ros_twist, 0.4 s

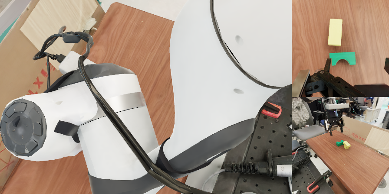R 562 85 100, -4 -46 -89, -100 9 -1, 88. Camera 356 350 863, 20 -41 -89, -90 -44 0

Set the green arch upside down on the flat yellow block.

twist: {linear: {x: 0.015, y: 0.034, z: -0.045}, angular: {x: -0.54, y: 0.05, z: 0.05}}
gripper: {position: 0.088}
